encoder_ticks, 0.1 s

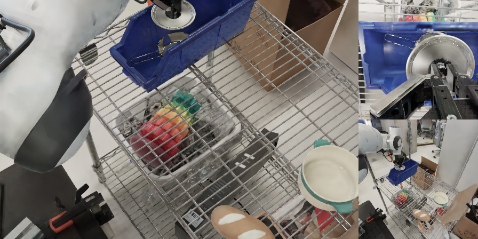R joints 16 64 27 -52 -25 114 120, 697 404 162, 3 5 -100, 99 15 4, 16. Camera 301 -232 892, 29 45 -85, 84 -54 0
2230,2778,2359,1456,1758,3342,3412,16

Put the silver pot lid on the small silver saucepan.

2248,2845,2336,1496,1744,3387,3427,0
